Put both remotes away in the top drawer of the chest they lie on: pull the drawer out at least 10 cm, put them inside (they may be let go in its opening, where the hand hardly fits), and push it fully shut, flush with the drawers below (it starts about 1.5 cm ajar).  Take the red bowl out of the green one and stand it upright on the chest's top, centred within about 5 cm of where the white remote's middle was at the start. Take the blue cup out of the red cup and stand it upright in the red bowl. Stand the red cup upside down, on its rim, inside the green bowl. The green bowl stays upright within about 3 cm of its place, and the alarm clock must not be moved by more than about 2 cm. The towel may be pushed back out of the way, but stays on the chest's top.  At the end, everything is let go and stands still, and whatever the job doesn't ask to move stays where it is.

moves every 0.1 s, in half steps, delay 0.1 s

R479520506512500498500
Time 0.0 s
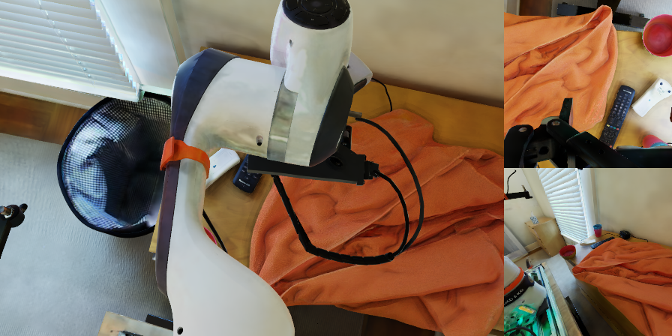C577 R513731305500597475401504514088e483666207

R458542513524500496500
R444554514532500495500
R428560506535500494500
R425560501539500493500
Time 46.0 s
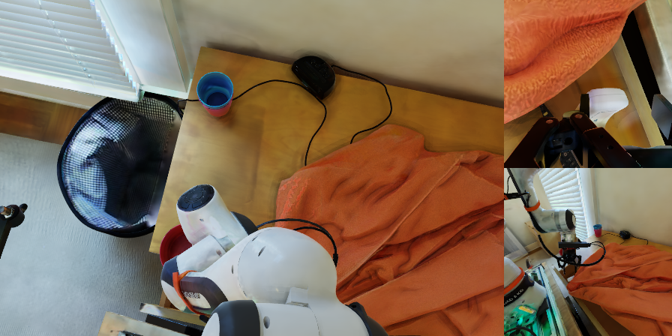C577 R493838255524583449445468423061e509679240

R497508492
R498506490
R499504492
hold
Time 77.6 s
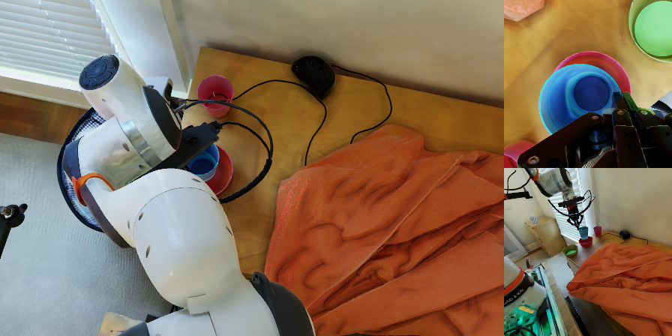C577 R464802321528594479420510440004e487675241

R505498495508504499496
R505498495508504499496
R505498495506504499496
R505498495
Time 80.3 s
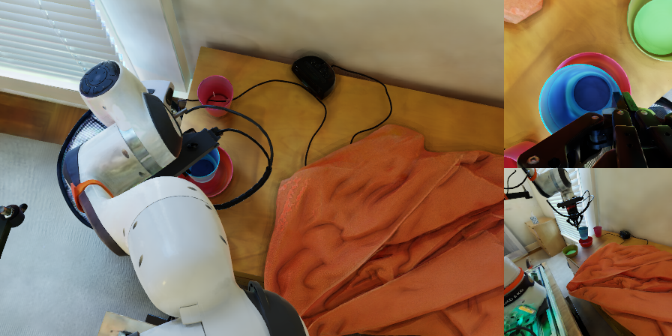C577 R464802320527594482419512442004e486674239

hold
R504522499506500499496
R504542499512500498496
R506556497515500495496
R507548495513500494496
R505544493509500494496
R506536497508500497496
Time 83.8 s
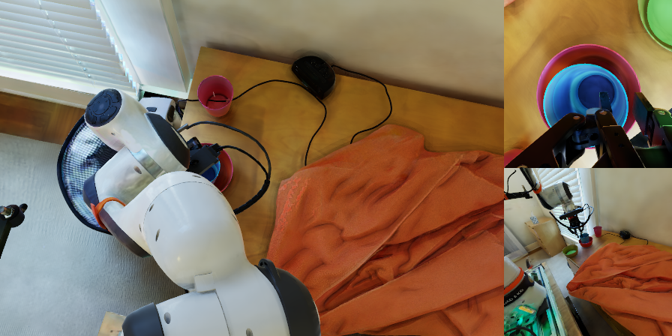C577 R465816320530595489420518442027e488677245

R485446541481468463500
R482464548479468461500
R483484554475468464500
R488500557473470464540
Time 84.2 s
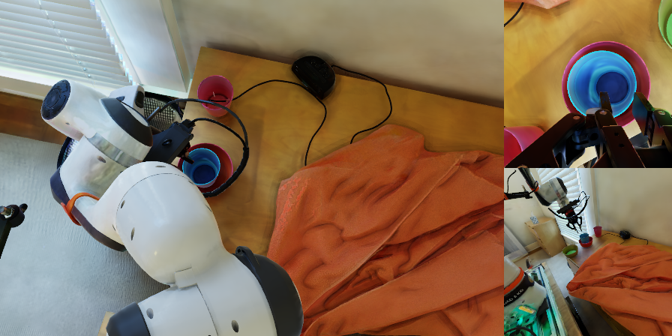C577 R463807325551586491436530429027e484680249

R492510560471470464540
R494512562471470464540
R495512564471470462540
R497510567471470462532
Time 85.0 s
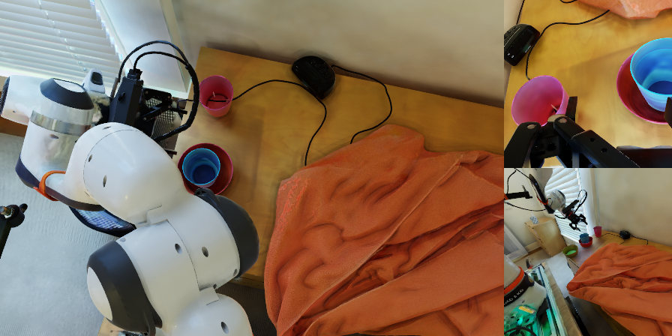C577 R463807342581559500477532408080e472698269

R512512571473472460500
R514514569475476462500
R515512560476480466500
R513510551479484471500
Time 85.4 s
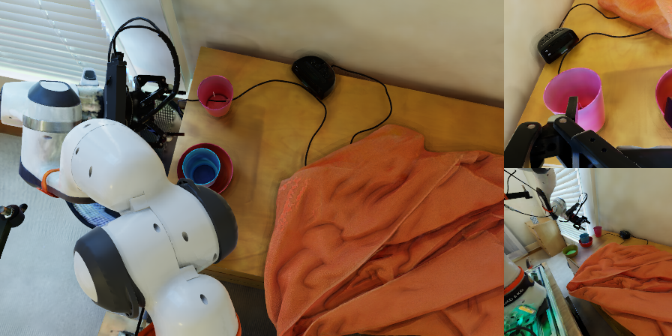C577 R464808353590542510499526403080e466708274

R508506533484492480500
R509504527487494484500
R508500523487494484500
R510500521487494484500
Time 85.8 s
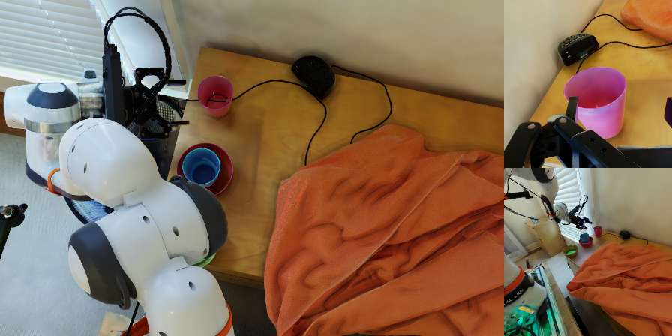C577 R465809359593534515509520402080e462714276

R509502519487496486500
R509506517489496486500
R509506517489498486500
R509506515489498486500
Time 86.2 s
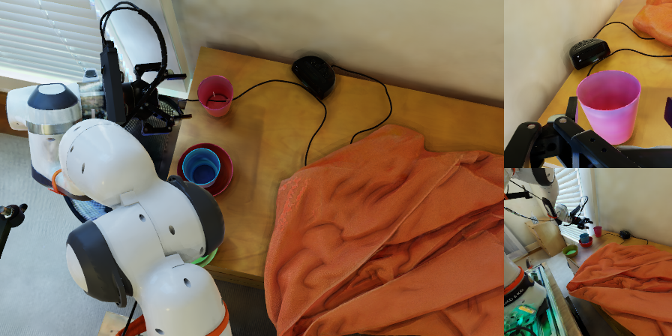C577 R466809362594529519515517403080e461716276

R508504509490500490500
R507504503493502493500
R506502499493504495500
R506500497493504495500
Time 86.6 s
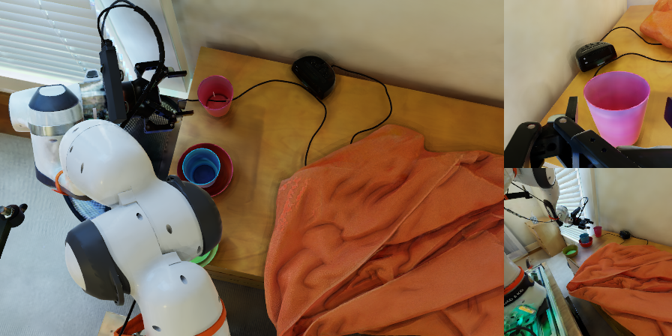C577 R467810364594526521518515403080e460718277

R506500497493504495500
R506500497493504495500
R504502497495504497500
R502504498
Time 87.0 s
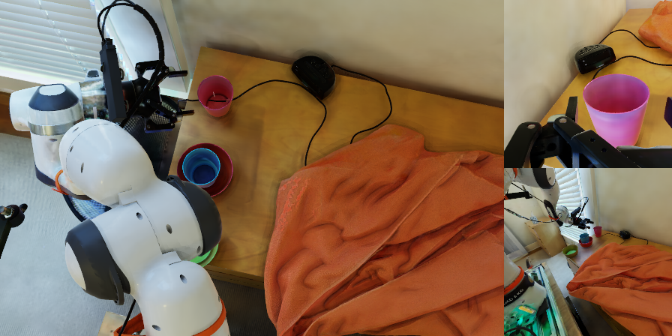C577 R467810364595525520517513402080e460719277

R500504498
hold
hold
hold
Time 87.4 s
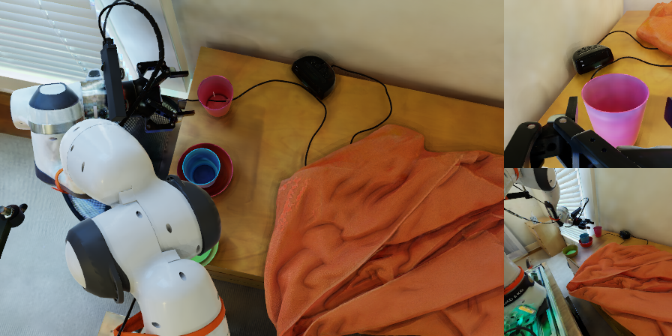C577 R467810364595524519516512402080e460720278

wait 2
R514526500
R527552501
R533564502
R542578509
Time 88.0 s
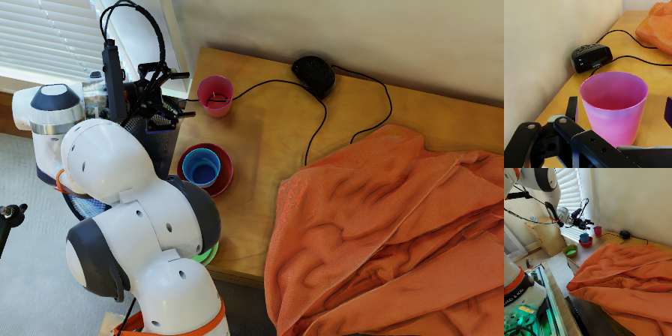C577 R468812363596523518516511402080e460722278

R543578515
R540572518505498505500
R531558517505498505500
R525546516505498505500
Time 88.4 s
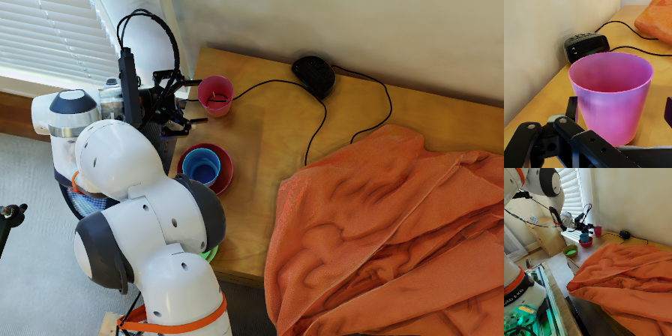C577 R474822363596523517515509402080e461727280

R521538517505498505500
R519532517505496505500
R519530515505496505500
R519528515505496505500
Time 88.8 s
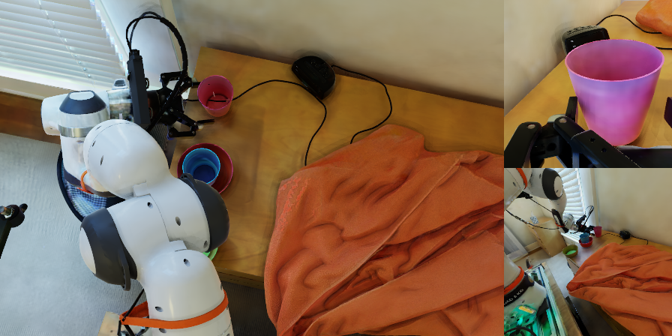C577 R477826364596523517515509402080e462729281

R518528513505498505500
R518528513505498505500
R517528513505498505500
R512524512507496505500
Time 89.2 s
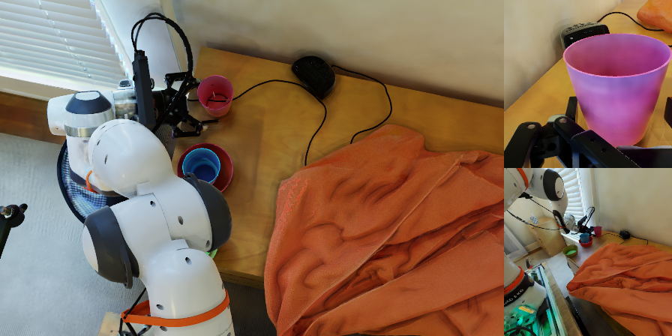C577 R479828365596523517515509402080e463731282

R508520511507496505500
R506516509505496505500
R504514510505498505500
R504512510505498505500
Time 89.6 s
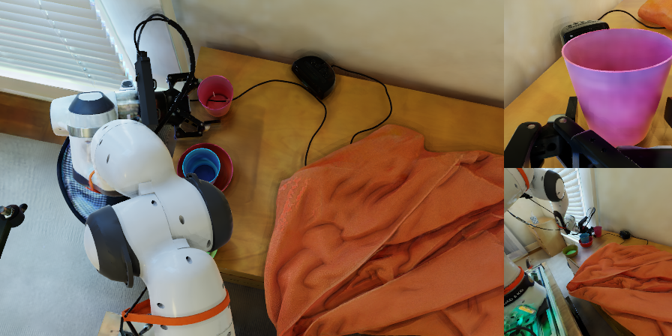C577 R480830365596523517515510402080e463731282

R505510507
R505508505
R502504502
R500502500500498500460
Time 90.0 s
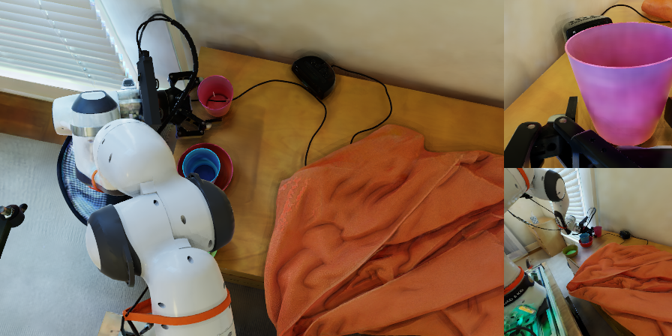C577 R481831366595525518516512402080e464731282

R498500498500498500460
R498498498500500500460
R499498496500500498460
R499498496500500498460
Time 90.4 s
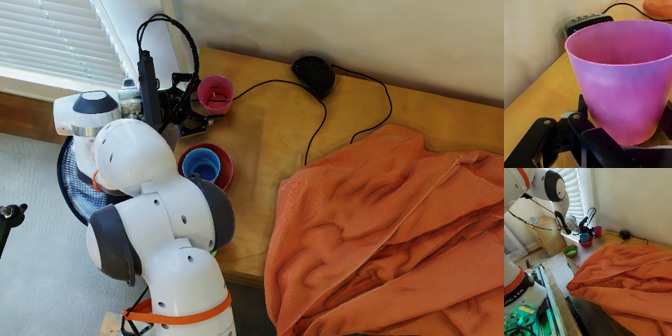C577 R481831366595525519516512402063e464732282

R499498496500500498460
R499498496500500498460
R499498496
R499498496
R499498496
R499498496
R499498496
hold
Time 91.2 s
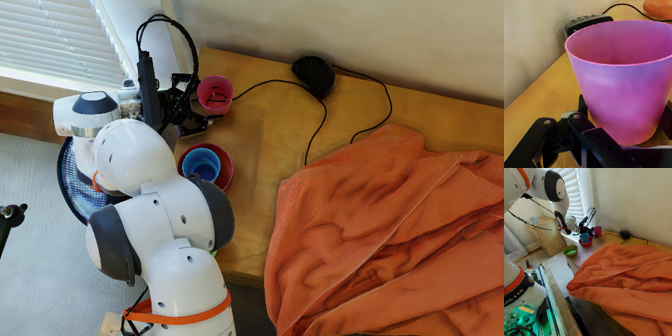C577 R481831366595524519516512402063e464732282

hold
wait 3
R494458489496506499490
R488418476493510497490
R474388456487518496490
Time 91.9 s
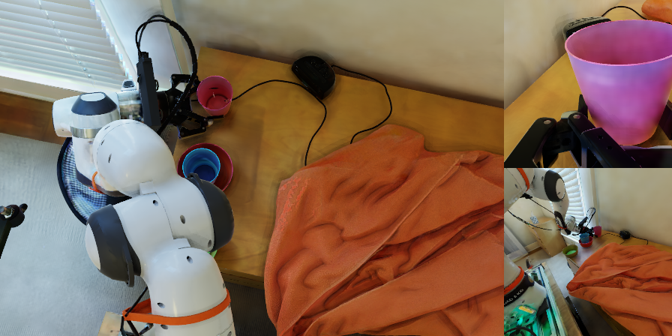C577 R481830365596523518516512402063e463731282

R459370438481524497490
R450368421475530496490
R446376412473532495490
R446388408470536493490
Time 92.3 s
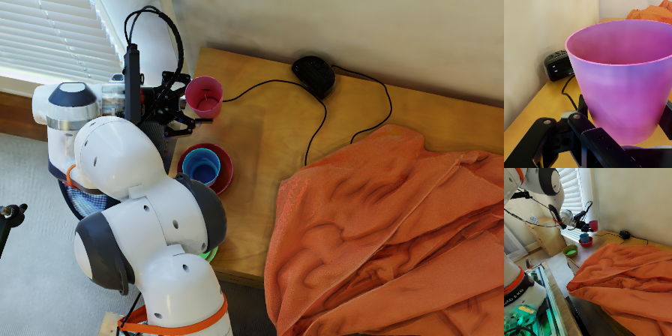C577 R476813357598519504504505400063e461725279

R444398408470538493490
R442408409468540493490
R442412409469542495490
R440418411469544495490
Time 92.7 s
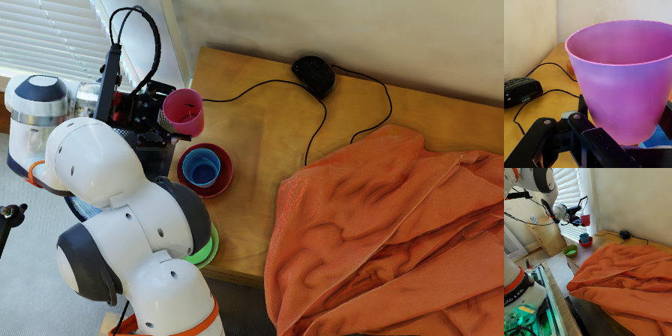C577 R468797342598511485486493401063e456722277

R438422411469546495490
R455452441431530514490
R470482469394516535490
R486502490371508551490
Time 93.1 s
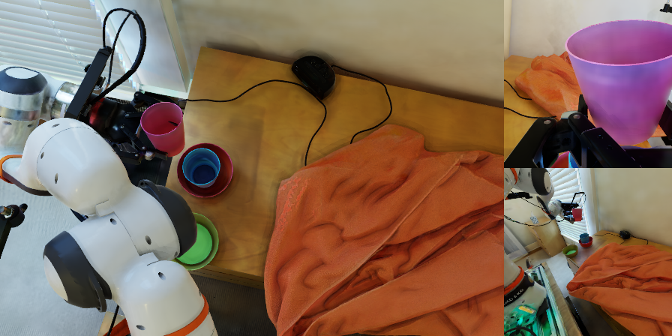C577 R461784330595503468470473409063e451723275

R496510499396508544490
R500510502390506547490
R501506506377502552490e508520509
R501504508364500558490e508518509
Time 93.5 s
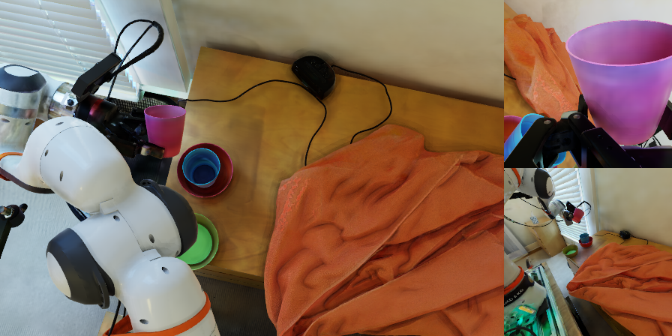C577 R459785328593503465479423439063e451725276

R499502508394500545490
R499500508389500548490
R499502508375498552490
R499502508358498561490
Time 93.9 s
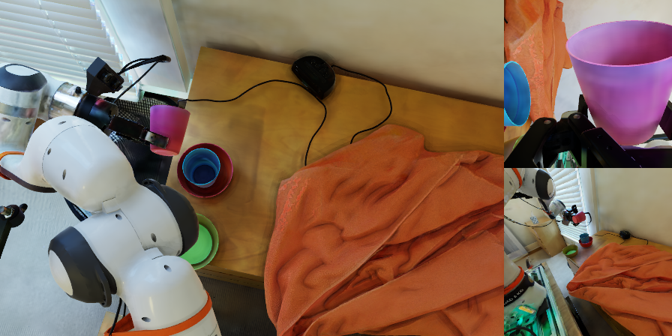C577 R459785328593503464500400492063e452726277

R501504508349498565490
R506506477379504553490
R511510447411508540490
R514512427438512529490
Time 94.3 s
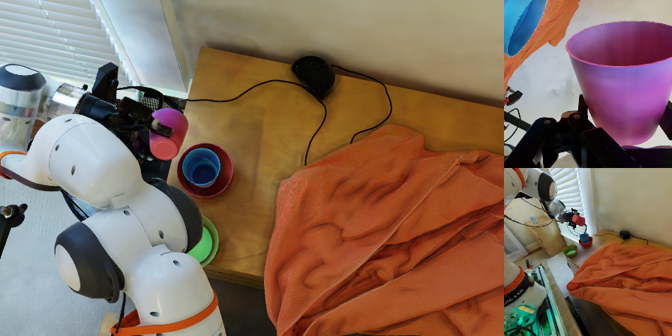C577 R459785327593503463523418552063e454727278

R519512411451512523490
R522508405455512522490
R521500411463510519490e571466510
R523500409463510521490e577470509
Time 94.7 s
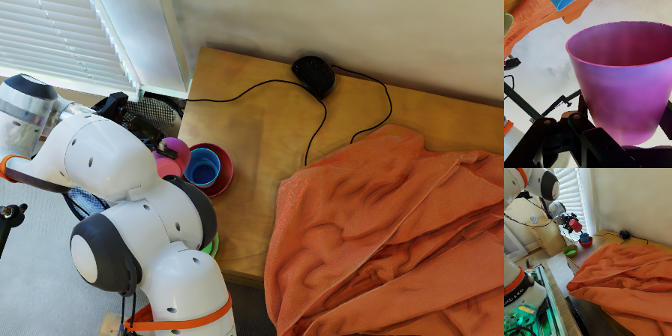C577 R460789317591502458533433567063e459726279

R524502406463512521490
R523502419469512518490
R524508419467512518490
R522514417465514518490
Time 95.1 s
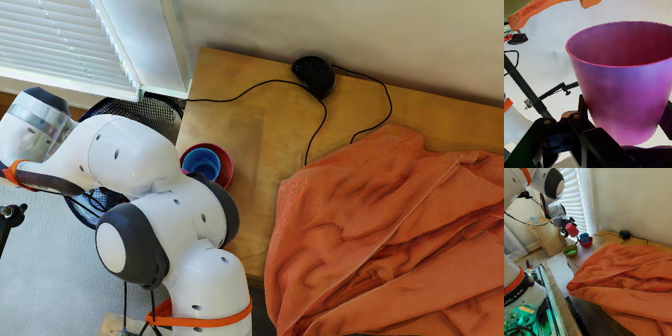C577 R463791303588500453541450576063e469724281

R515514433471512519490e563504509
R514522439471512519490e565518513
R513528447473514521490
R512532449471516519490
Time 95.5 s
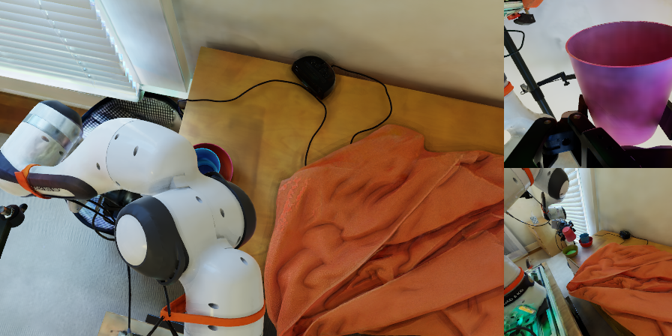C577 R466793293586497450546463581063e475724282

R507526460476514516490
R503528469480512516490e547544512
R500526478482512515490e545546513
R499524482482512515490
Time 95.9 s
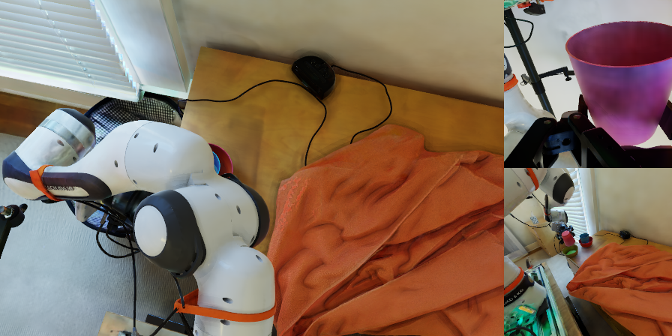C577 R468797288585495447550473582063e480728284

R502520487484512513490
R503516491484510511490
R501514494484510511490e536550508
R501512494484510513490e538552508
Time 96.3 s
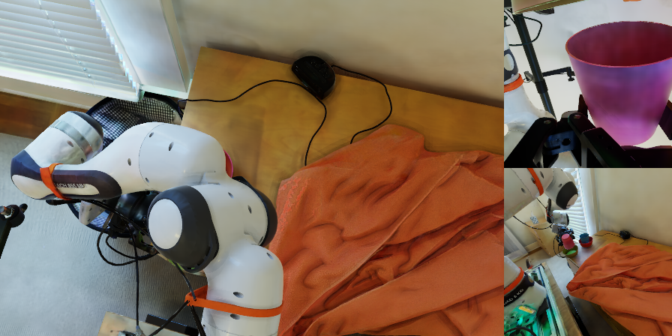C577 R469801285583494445553480582063e484733285

R500510498486508513490
R500510502492508510490
R499506506493508507490
R497502509495506507490
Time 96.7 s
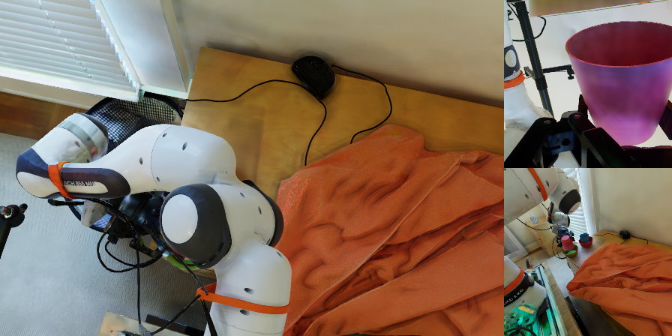C577 R469802284583494444555485582063e487737285

R496498511497506507490
R496498511497504507490
R497498509497504507490
R499500506497504505490
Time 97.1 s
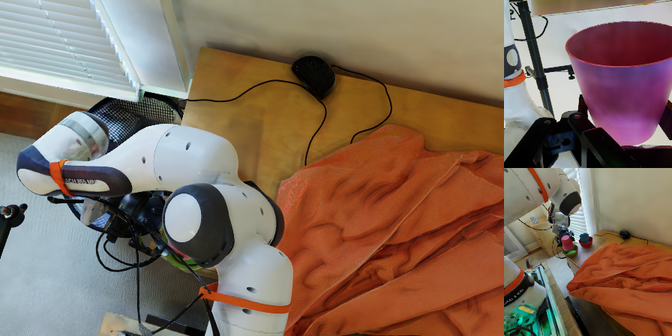C577 R469802284582494443556486582063e487739286

hold
hold
hold
hold
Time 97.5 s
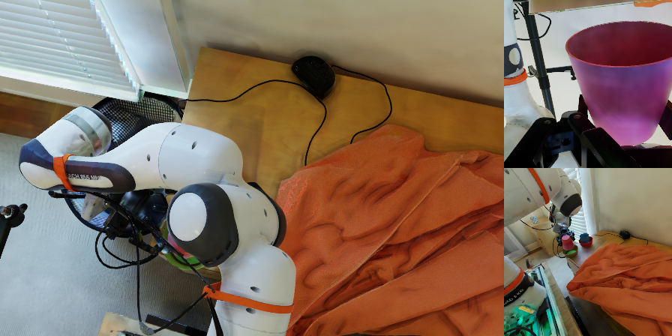C577 R469802285581495441558488581063e488740286

hold
hold
hold
R500520502
R502540502
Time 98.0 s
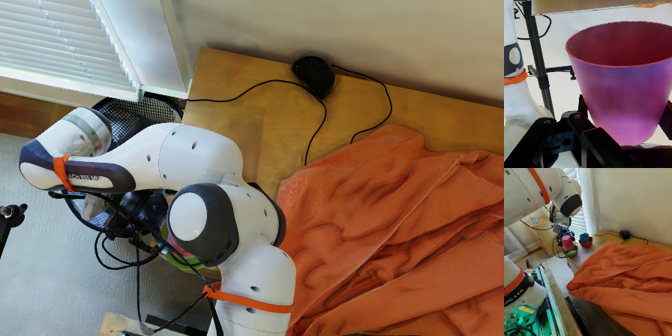C577 R469803285581495442558489581063e488740286

R500548500
R500554498e496546503
R497554496e496546503
R497550496
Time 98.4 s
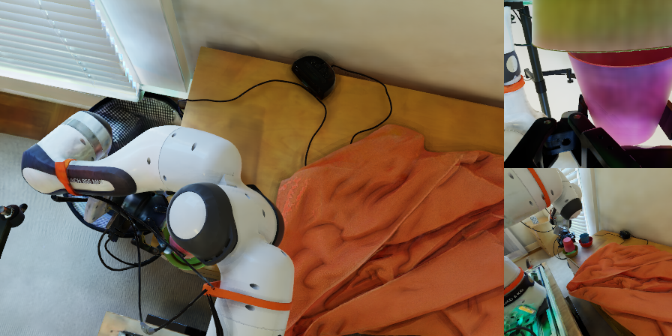C577 R469807285582495443556489582063e488744286

R495542497
R496534499
R496524499
R496522499
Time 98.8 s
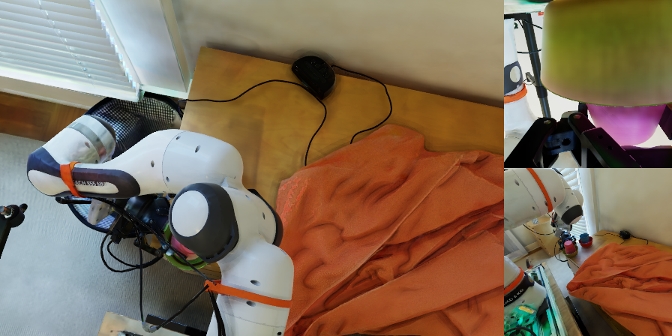C577 R469813285582495443556490582063e488748286

R496522499
R496526499
R496524499
R498522498
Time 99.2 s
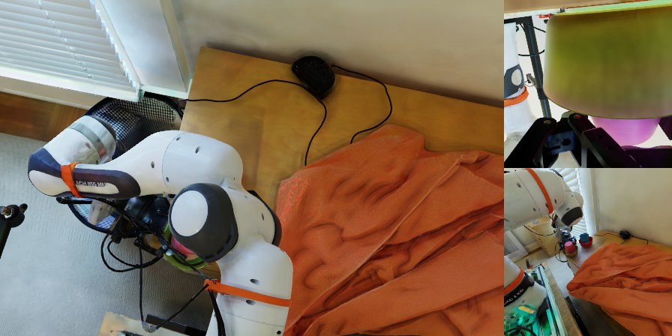C577 R469814285582495443556489582063e487750286

R498518498
R498514498504502499517
R498512498504502499517
R498510498504502499517
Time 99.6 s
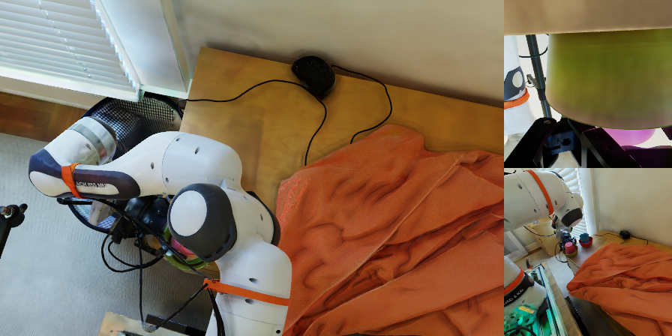C577 R469816285582495443556489582063e487751286

R498510498504502499511
R500506498
hold
hold
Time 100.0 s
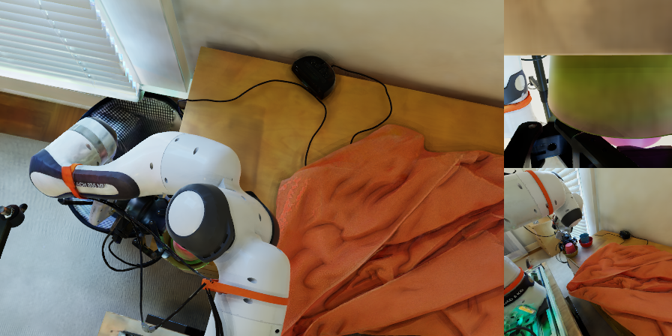C577 R469817285581495442557488581079e486751286

hold
hold
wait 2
R500496498
R500496498
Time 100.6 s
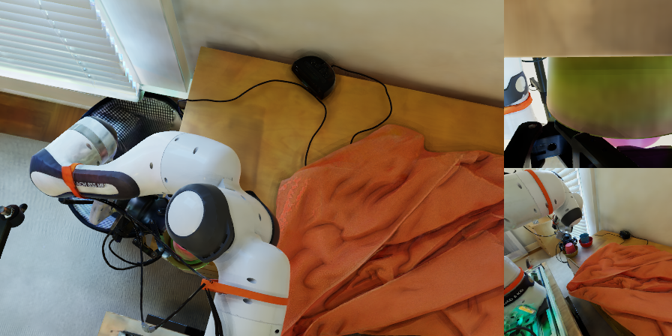C577 R469817285581496442557488581079e486751286

R499498496
R499498496
hold
hold
hold
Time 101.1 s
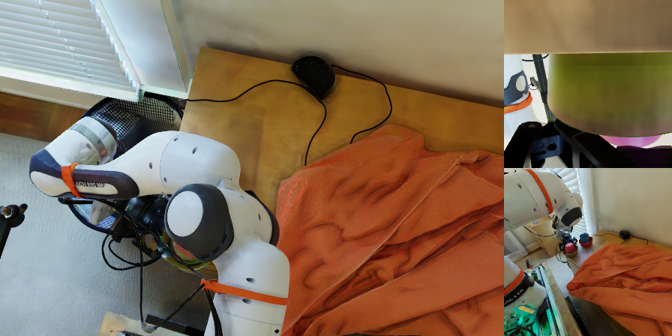C577 R469817285581495442557488581079e486750286

hold
R491472508
R480444514
R471420521
R466402528
R474422525
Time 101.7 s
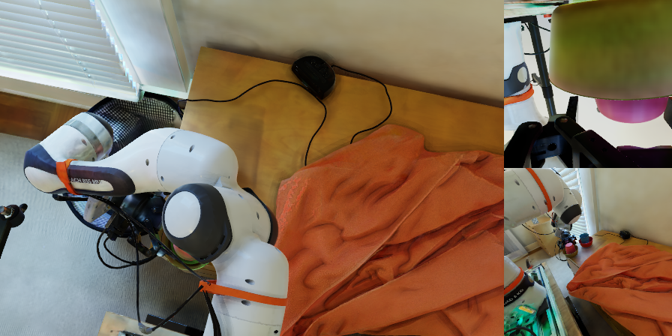C577 R466811286581496441558488581079e485747286

R485450519
R494476513
R499490508
R501496506493500497500
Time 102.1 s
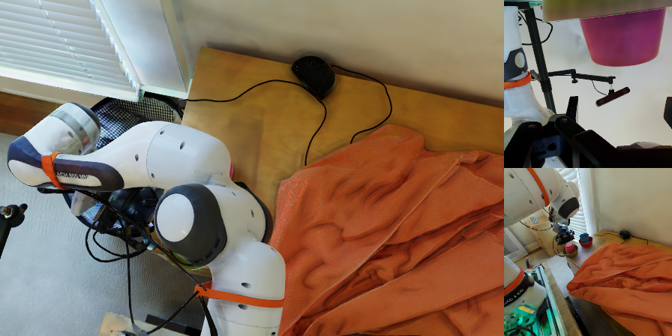C577 R464804288582497442557486581079e483742286

R501496506493500497500
R501498506494502499500
R499502504
R496504503
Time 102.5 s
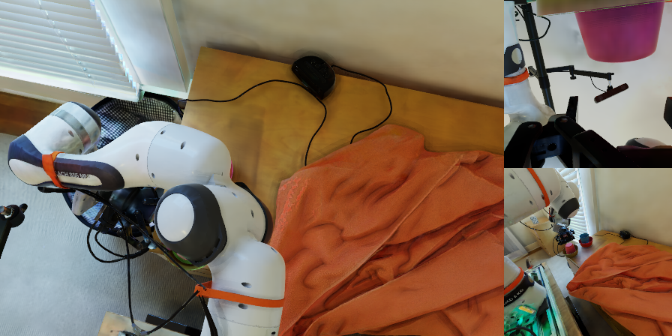C577 R464803288582495442557487581079e483742286

R496504503
R496502501
hold
hold
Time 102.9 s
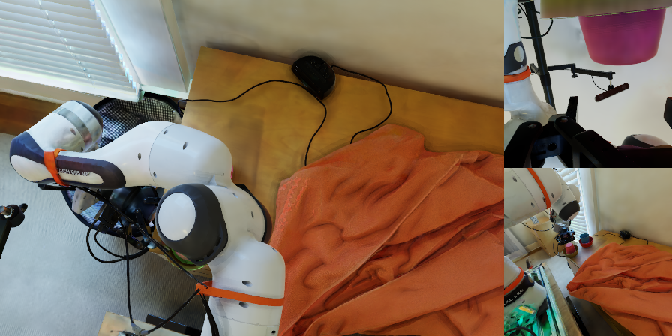C577 R464803288581494441558488581079e483744286

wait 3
R504500501
R504500501
R504500501
hold
hold
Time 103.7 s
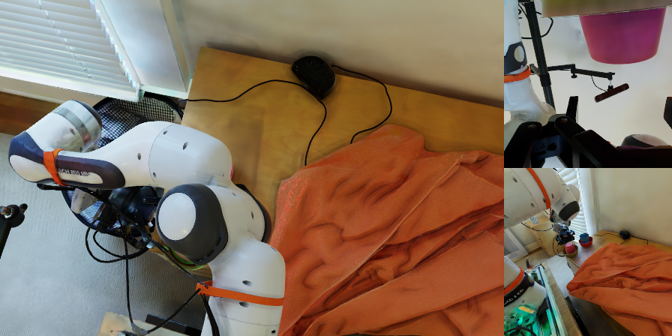C577 R464803288581495441558488581079e483744286

hold
hold
hold
hold
